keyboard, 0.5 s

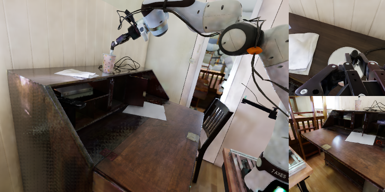R -182 15 897, -79 62 2, 5 2 100, 20. Camera 434, 5 33 94, 99 -16 0

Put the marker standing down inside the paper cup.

> a2 f19 x20
